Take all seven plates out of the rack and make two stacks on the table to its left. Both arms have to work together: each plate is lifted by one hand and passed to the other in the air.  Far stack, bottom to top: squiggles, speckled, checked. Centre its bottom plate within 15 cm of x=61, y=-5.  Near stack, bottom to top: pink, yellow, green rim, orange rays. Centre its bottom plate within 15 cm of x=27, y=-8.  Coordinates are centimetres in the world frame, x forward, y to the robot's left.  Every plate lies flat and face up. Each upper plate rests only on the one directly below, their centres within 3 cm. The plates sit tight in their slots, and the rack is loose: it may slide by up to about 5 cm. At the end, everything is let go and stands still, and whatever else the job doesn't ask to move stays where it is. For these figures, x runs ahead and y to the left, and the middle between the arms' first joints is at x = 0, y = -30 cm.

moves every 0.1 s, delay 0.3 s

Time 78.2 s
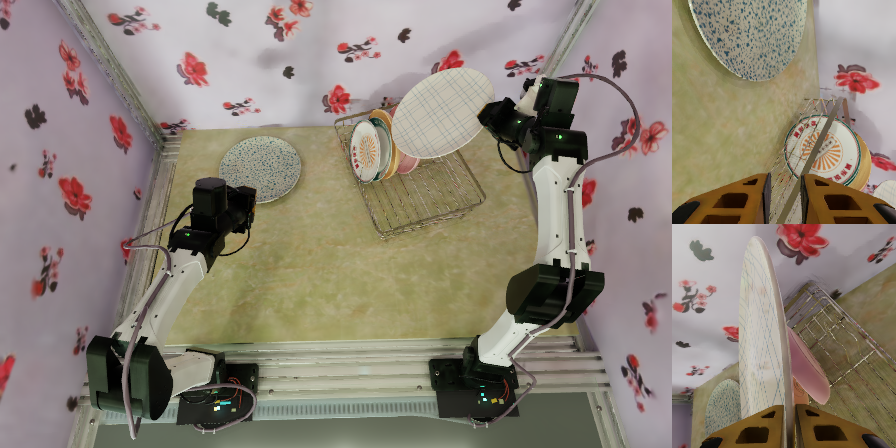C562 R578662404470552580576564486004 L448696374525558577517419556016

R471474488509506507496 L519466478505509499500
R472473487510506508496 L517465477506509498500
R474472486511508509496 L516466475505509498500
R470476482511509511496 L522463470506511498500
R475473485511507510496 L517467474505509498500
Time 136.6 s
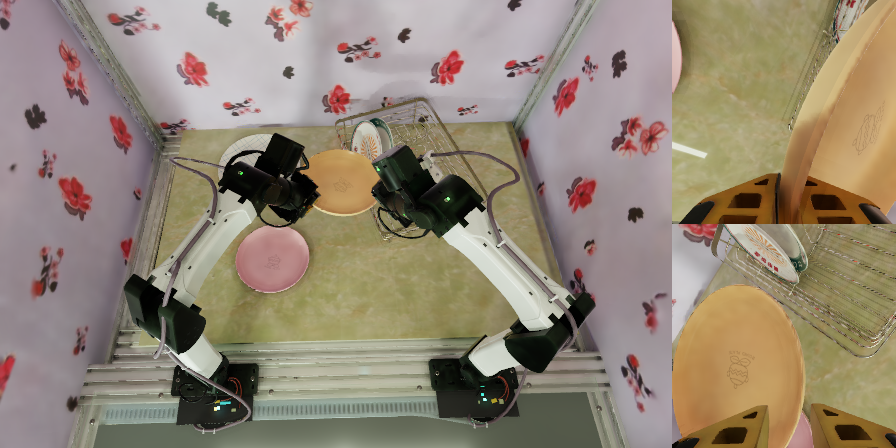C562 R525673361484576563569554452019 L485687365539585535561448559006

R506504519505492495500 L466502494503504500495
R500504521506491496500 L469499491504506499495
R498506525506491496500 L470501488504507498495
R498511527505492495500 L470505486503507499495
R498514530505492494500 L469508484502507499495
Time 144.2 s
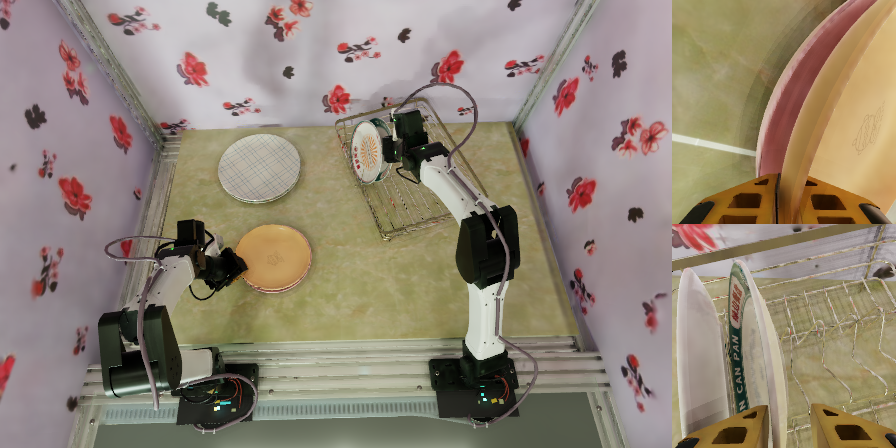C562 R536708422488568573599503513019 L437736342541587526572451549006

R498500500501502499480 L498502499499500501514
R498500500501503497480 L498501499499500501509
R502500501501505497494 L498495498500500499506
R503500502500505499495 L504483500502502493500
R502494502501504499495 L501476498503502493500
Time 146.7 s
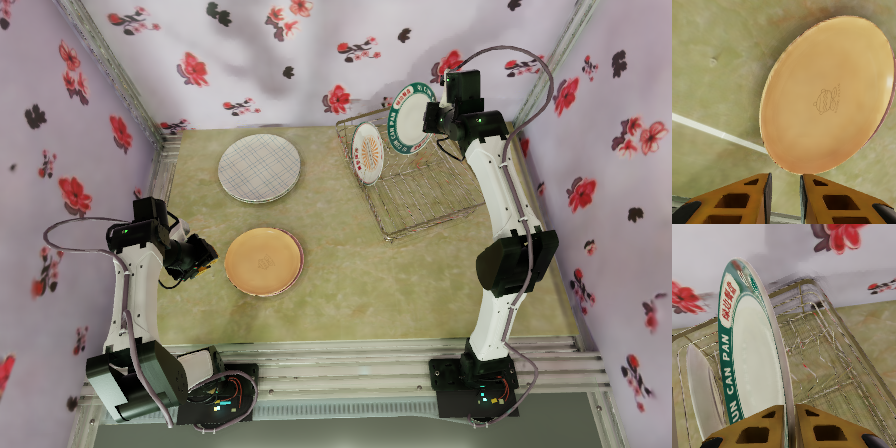C562 R556676417493565576599513499004 L425709337528593523575464556015

R467483469503508528497 L548453540525495486500
R457488474505507527497 L551450536525495483500
R454486477507507526497 L552448533524496481500
R467477485510507522497 L542454526520498483500
R472472486512509521497 L543454522518499481500
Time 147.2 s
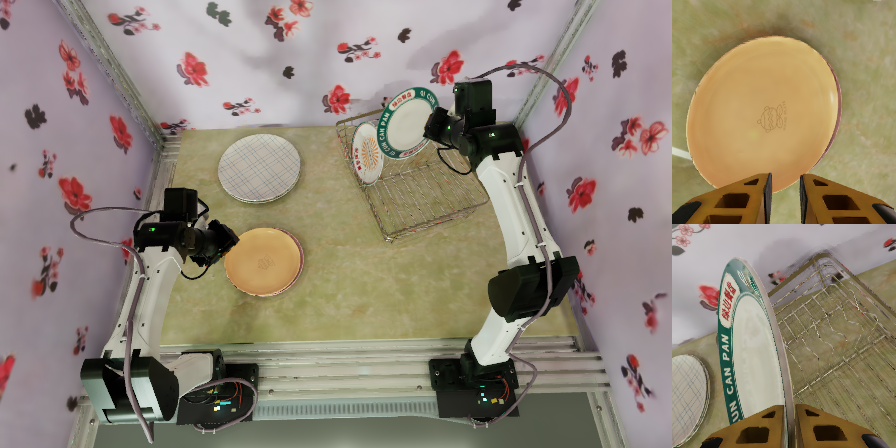C562 R551670403482564575591540487004 L438704348526588538572455554015

R474472485512510522497 L547452519519500480500
R478474485511509519497 L546453516518502481500
R477476483511509520497 L548449512518502479500
R478478483511510521497 L549448510517502477500
R483478484510510519497 L547450507516503478500
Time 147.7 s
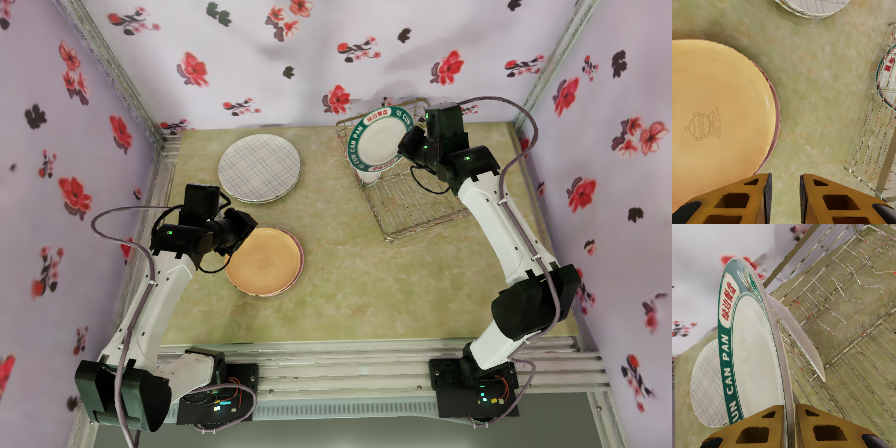C562 R536676394473564572581556481004 L449697355531580552563442551015

R480479481510510521497 L548448504516504477500
R479479480510510523497 L548447502515504476500
R485479483510510520497 L542451500514505478500
R484479481509509522497 L539452498513506479500
R484480481509510523497 L536454497512506480500
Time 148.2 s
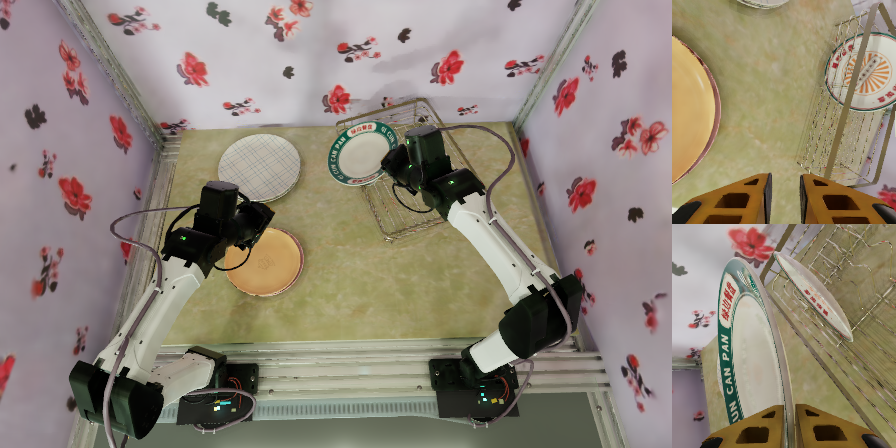C562 R526681386467561572570567475004 L461690357538569561552429547015

R488480482509510521497 L534456495511507482500
R488480482508509521497 L530458494511507483500
R492477486508509520497 L526460494510507484500
R494478487508509520497 L525461494510508485500
R496476491509508517497 L523463494510509486500
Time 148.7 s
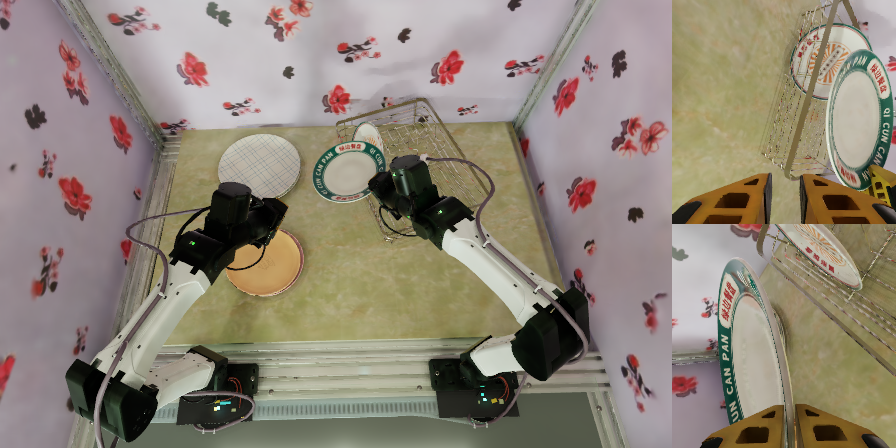C562 R518687375462558572557576469004 L469684358544561565543421545015

R497476493509508516497 L521465494510509488500
R498476495509507515497 L520466493509509489500
R499476494509507514497 L520467493509509489500
R499476494509506513497 L520467493509510489500
R499475495509506512497 L520467493509510489500
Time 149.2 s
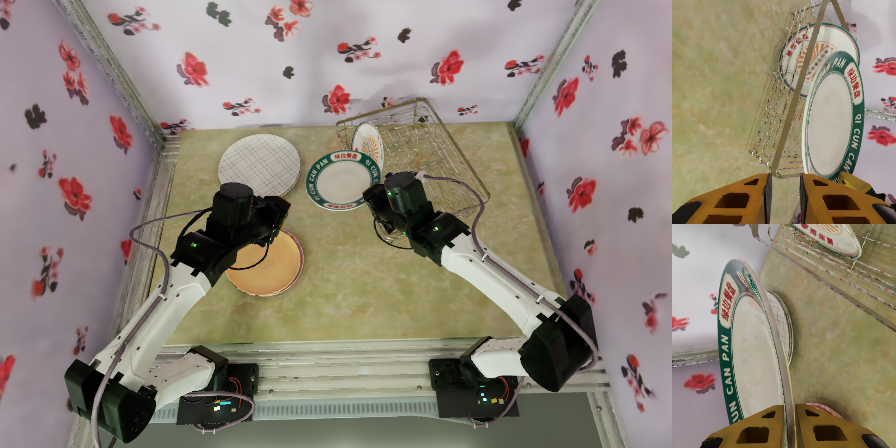C562 R515689370459556572547581464004 L471683358546558567539419544015

R500476496509506512497 L518470493508509490500
R500477496508506512497 L516477494506508492500
R501477496508506512497 L513485496503507494500
R501475498509505511497 L509492498501505496500
R503474500509505510497 L506495498501504498500
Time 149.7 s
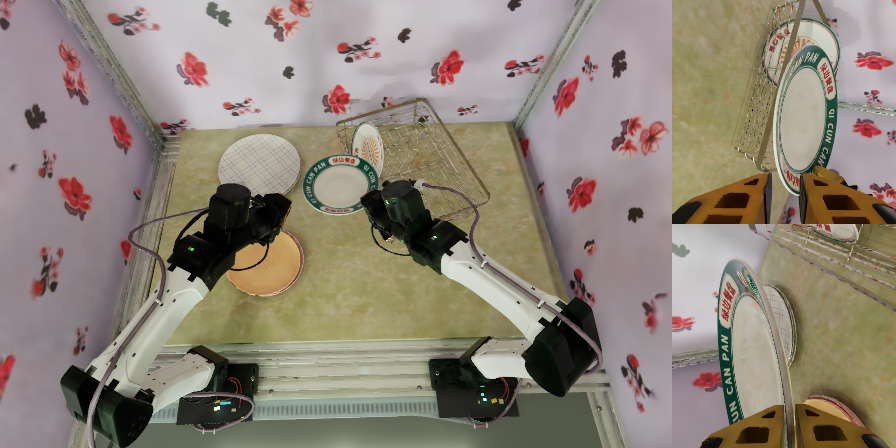C562 R513691367457554572542583463004 L473677357550552569536415538015

R503473501510505509497 L503497500
R503474501510505508497 L501498500
R503474501510504508497
R502476502509503507497 L499499501
R501480504507503506497 L499499502
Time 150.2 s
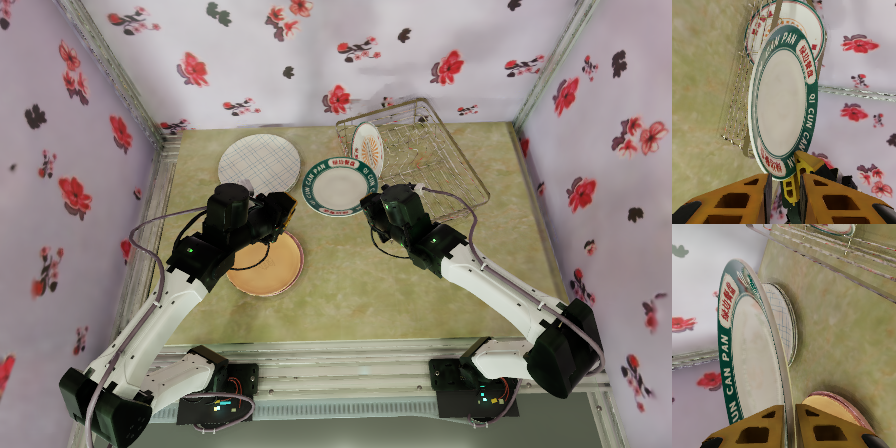C562 R513691366457553573539584462004 L476675356556548567534412534015

R499489503504502504497 L499499501
R499497502 L499499501
L498501501
L498501501
L499502501
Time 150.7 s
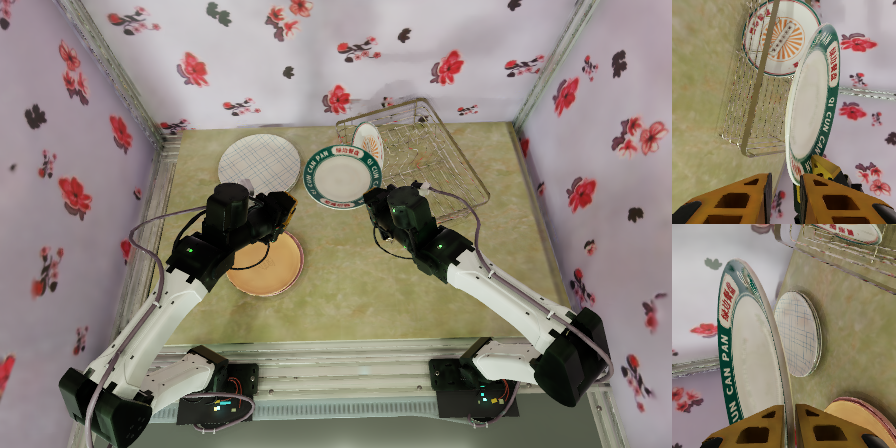C562 R514684366457544579531589467004 L476674356556547568533412534015

hold
L500502500
L499502501
L499502501
L499502501
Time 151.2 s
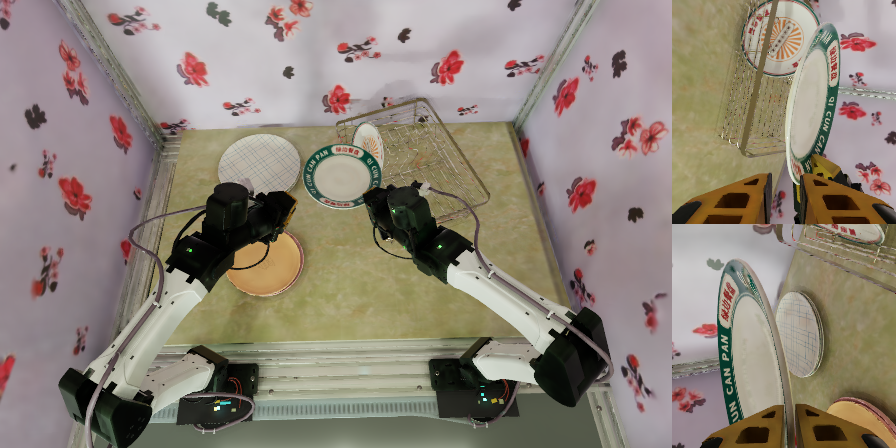C562 R514684366457544579531589467004 L476674356556547568534412533015

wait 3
L505505505499503500535
L511508511498506499535
L517512516498509499519
L520511519500510498500
L516504514502509497500
L515499512503506496500
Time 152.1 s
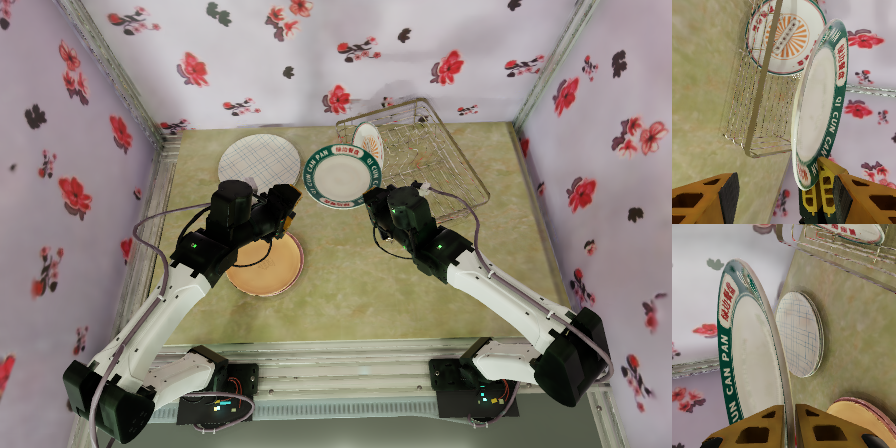C562 R514684366457544579531589467004 L477676357557549566536413534049

L514496511504504496500
L511495510504502497500
L512498509503502497500
L511498508502502497500
L511498508502502497500
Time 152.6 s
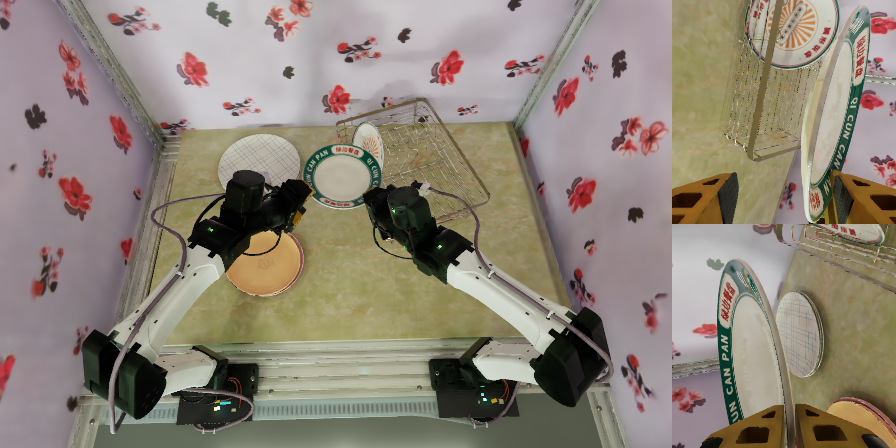C562 R514684366457544579531589467004 L482682364562551560538414534049

L512499507502502498500
L510497504502501498500
L510497503502501498500
L509498505502501498500
L509500507
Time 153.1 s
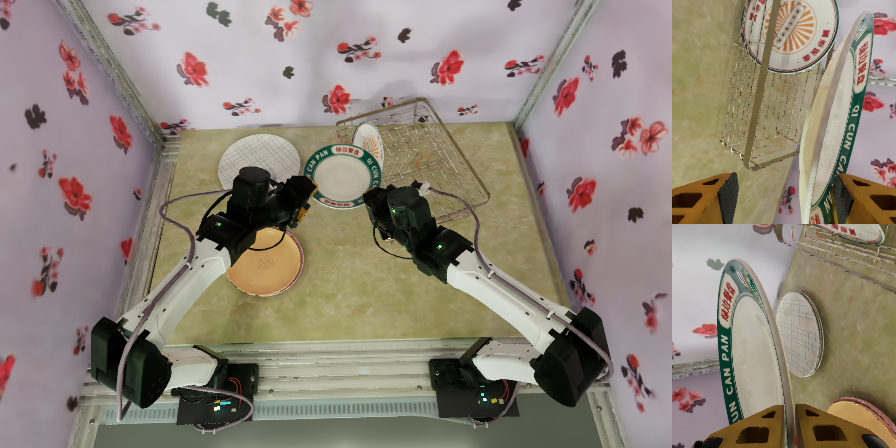C562 R514684366457544579531589467004 L485683367562550560538414533049

L507500506
L505498503
L504495502
L504495502
L504495501
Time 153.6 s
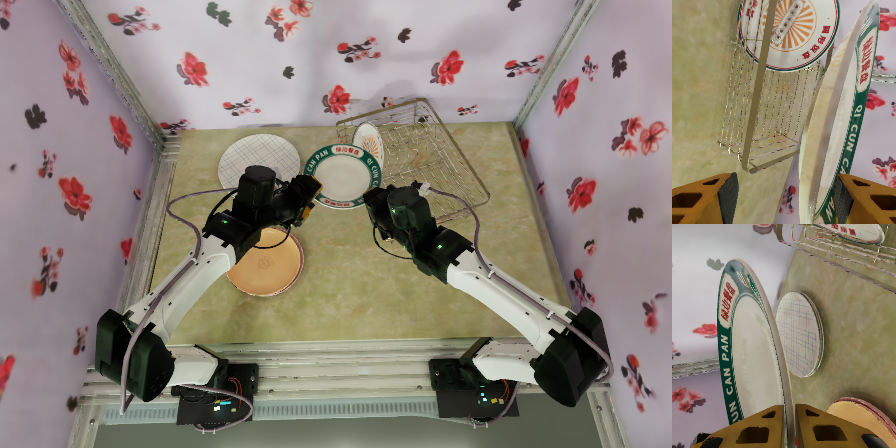C562 R514684366457544579531589467004 L487685368563550559538414533049

L503496501
L503497501
L501498501
hold
hold
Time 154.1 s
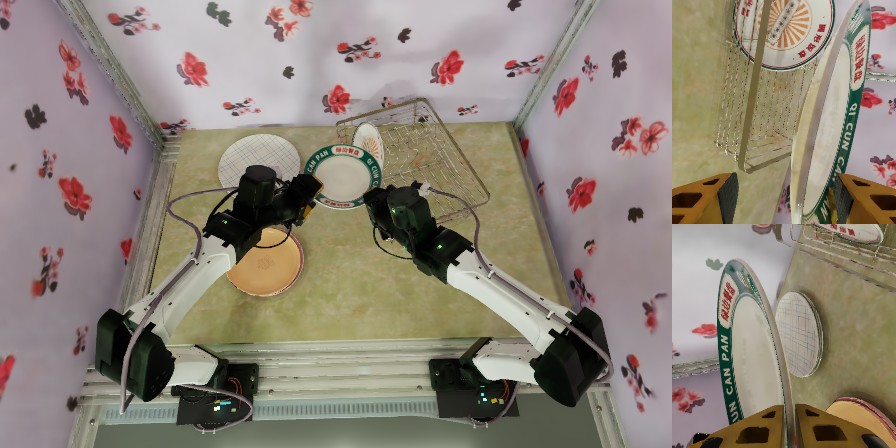C562 R514684366457544579531589467004 L487684368563549560538413531049

hold
hold
L500501500499499499460
L500501500499499500460
L500501500500500500470
